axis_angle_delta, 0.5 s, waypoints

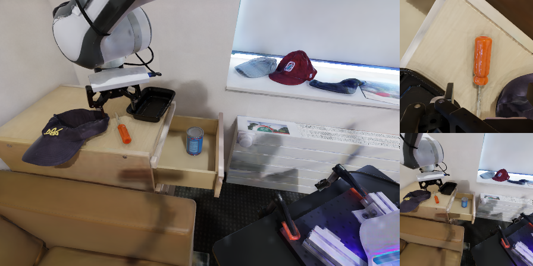R 631 421 100, 7 2 -100, -9 100 1, 89. Camera 62 429 478, 66 -36 -66, -43 -90 6

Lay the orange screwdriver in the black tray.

position: -0.1 0.4 -0.1; rotation: -0.97 0.13 -0.19 0.5
